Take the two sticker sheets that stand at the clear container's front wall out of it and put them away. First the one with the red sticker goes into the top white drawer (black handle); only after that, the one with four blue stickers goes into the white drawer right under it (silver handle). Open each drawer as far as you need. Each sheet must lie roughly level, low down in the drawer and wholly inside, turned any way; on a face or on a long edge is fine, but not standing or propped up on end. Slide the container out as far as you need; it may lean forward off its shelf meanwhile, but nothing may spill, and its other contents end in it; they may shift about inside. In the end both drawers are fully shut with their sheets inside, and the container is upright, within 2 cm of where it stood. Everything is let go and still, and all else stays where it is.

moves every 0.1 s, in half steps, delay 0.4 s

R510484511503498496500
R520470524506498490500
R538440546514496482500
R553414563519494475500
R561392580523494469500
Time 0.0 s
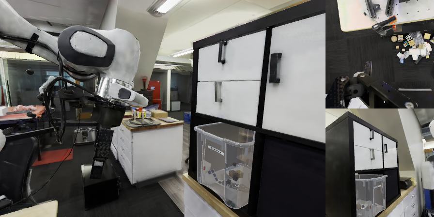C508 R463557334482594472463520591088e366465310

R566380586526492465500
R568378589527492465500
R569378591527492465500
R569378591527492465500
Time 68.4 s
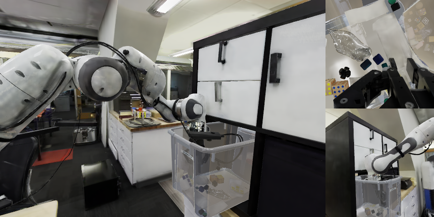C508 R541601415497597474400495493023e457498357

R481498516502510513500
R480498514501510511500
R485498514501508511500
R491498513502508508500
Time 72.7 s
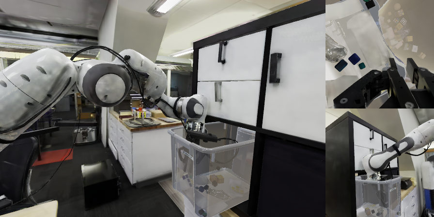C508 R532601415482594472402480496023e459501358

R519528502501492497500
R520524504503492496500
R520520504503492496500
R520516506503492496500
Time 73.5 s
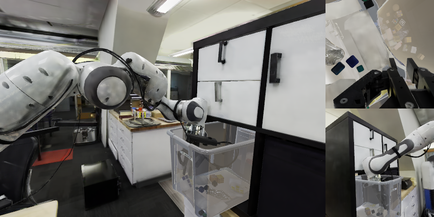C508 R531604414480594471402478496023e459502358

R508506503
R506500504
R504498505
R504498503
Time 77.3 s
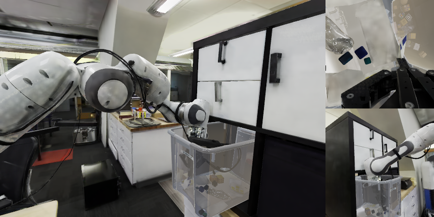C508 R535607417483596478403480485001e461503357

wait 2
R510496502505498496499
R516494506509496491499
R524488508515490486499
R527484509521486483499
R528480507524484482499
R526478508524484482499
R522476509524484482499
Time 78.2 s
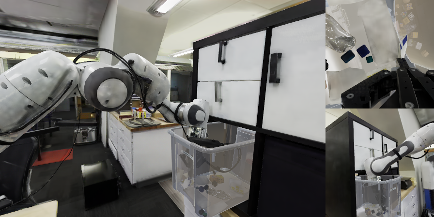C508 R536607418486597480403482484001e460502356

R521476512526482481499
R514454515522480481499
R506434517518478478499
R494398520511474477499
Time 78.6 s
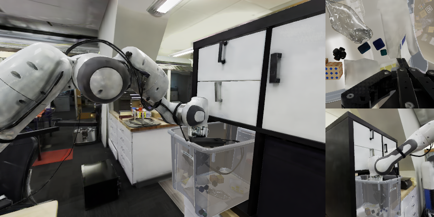C508 R542606420496599491403494477001e459497353

R484372523505472478499
R476356520501474475499
R477352516500476473499
R476350505505482469499
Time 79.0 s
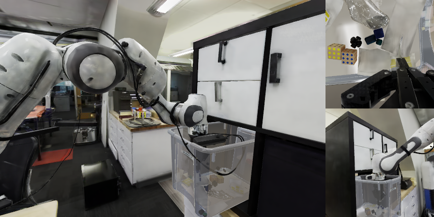C508 R546600422507600502405507469001e456491348

R475350494508488467499
R474350484514494464499
R470348475518498463499
R460350473520500464499
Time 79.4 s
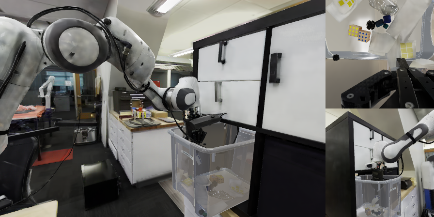C508 R544580427518598507411519459001e447480345

R450350471519502466499
R441354471518500469499
R435354471515496471499
R433356472513492472499
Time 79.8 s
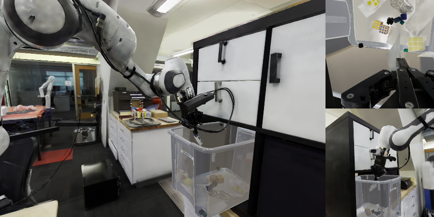C508 R542557427535592516417539459001e433469340

R431356473510492471499
R436368473508492471499
R441378475508492474499
R458420482505494482499
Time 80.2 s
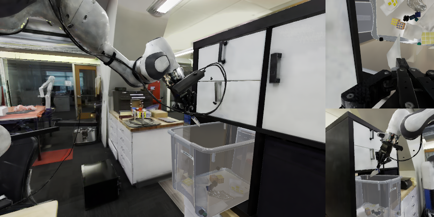C508 R536535424549583525424555465001e415461335

R474456492502494490499
R488486503500494496499
R498498510
R502500514
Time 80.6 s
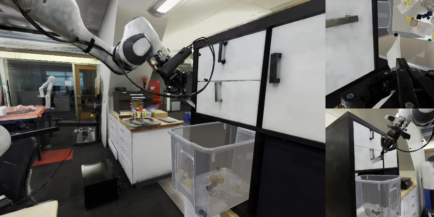C508 R528515420559575531433567467001e397458330

R503498516
R503496516
R504498513
R505498511
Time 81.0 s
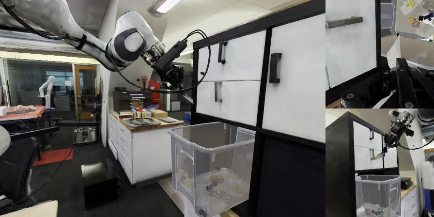C508 R525511418561573531435568467001e392458329

R506498508
R507496505
R504496505
R504496503
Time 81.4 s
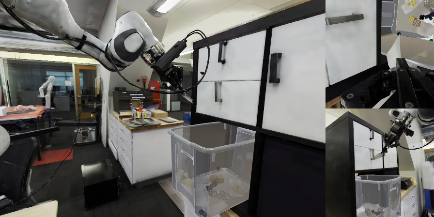C508 R525511419561573532436569465001e392458329

hold
hold
hold
hold
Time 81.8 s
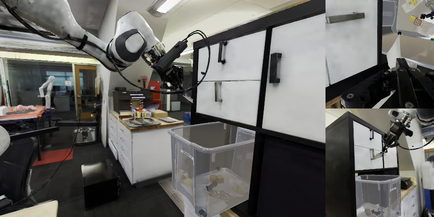C508 R525511420561572533436569465001e393458329

hold
R496466497502502495499
R494430496504502489499
R490386494507502483499
R486358489510502480499
R481344485510502480499
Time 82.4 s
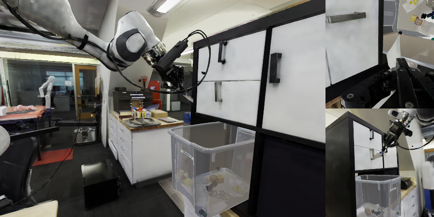C508 R526511420561572533437569465001e393458329

R479344484510502480499
R479348484508502480499
R480350485508502480499
R480352487508500480499
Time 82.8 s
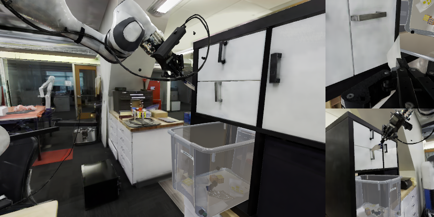C508 R526495421567565536443576469001e390459328

R482352486508500480499
R482352486508502480499
R483352488507502483499
R501358497507502483499
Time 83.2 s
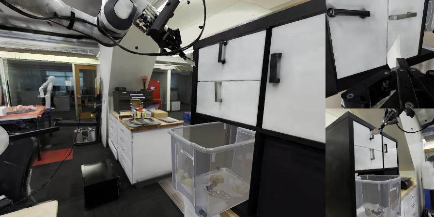C508 R524471420574554540452584475001e385459326

R518362505507502481499
R550402520504502485499
R578438533500504491499
R584470537
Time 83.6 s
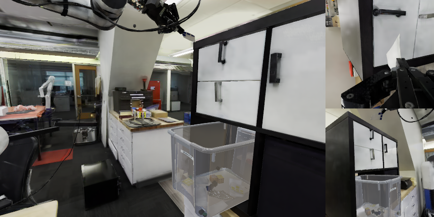C508 R522447419579543544462590480001e384459325

R592488544
R593496546
R584498541
R585502543
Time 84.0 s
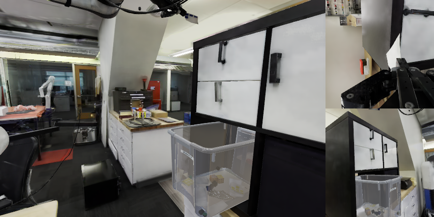C508 R526432421582535545470594482001e390459327

R585502543504504500499
R570500535504504500499
R559510529504504500499
R545516525504504500499
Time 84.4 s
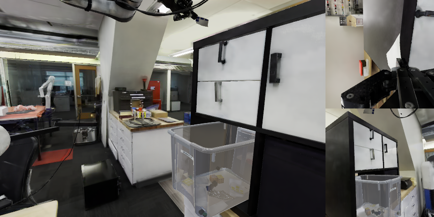C508 R539433427582536545470593481001e403459331

R528510517
R519512515
R512512512504504498499
R508514512505504497499
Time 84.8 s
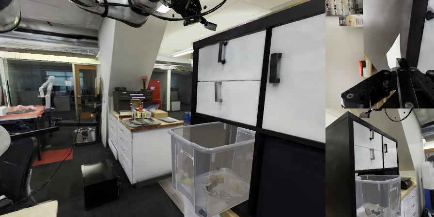C508 R549436432582536545470593481001e414461334

R506512513505504497499
R503514512505502497499
R501514511
R500516509
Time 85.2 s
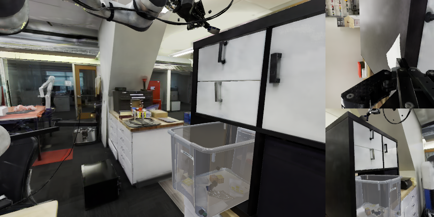C508 R553440433582537544469593481001e417462335

R499518507
R499520507
R498514505
R495508503
